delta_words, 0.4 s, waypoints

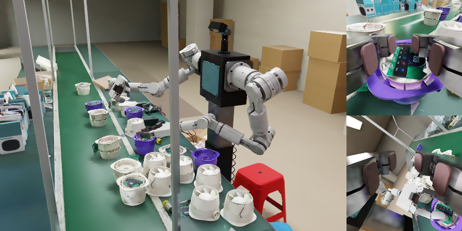R -299 547 1850, 34 0 -94, -48 86 -17, 48. L -207 790 1834, -84 32 44, 47 2 88, 44. Camera 908, 0 34 94, 100 0 0

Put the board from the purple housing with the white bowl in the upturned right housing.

R right 0 close 1 L right 1 down 3 tipright 1 close 1
